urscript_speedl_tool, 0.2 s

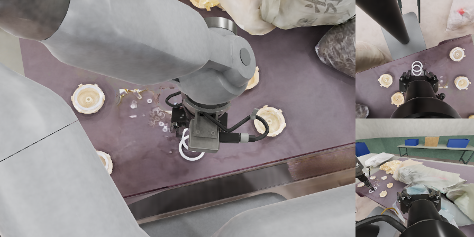R 539 610 397, -51 59 62, 78 2 63, 88. L 82 832 270, 0 100 0, -100 0 7, 45. Camera 844, 6 94 34, 100 -6 0

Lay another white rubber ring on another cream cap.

speedl(in_tool([0.000, 0.000, 0.000, 0.00, 0.00, 0.00]), a=5) # right
rq_move(0) # right
speedl(in_tool([-0.001, 0.000, -0.054, 0.00, 0.00, 0.00]), a=5) # left
rq_move(126) # left
